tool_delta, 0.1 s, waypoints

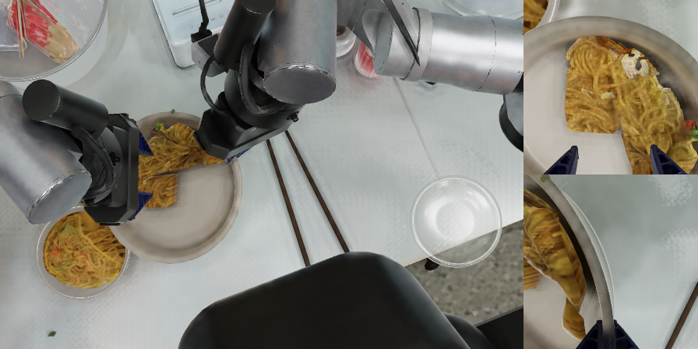R -40 935 195, -32 93 -17, 80 36 48, 7. L -143 920 168, 20 97 10, 0 -10 99, 49. Camera 1063, 0 98 18, 100 0 0

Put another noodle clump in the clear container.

R500500500499501500493 L496506500500501500501
